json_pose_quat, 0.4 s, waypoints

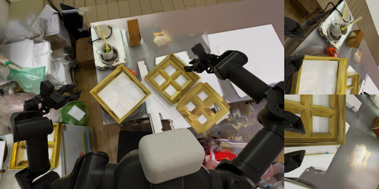R 597 -202 127, 35 31 -88, 72 -69 5, 40. L 369 431 255, 59 -43 -68, -59 -81 1, 35. Camera 155 69 1102, 23 1 -97, 5 -100 0
{"right": {"position": [0.597, -0.202, 0.127], "rotation": [0.073, -0.889, -0.388, -0.231], "gripper": 0.040}, "left": {"position": [0.369, 0.431, 0.255], "rotation": [0.126, 0.873, -0.282, 0.377], "gripper": 0.035}}

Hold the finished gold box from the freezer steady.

{"right": {"position": [0.591, -0.217, 0.145], "rotation": [0.095, -0.891, -0.384, -0.222]}, "left": {"position": [0.368, 0.431, 0.255]}}
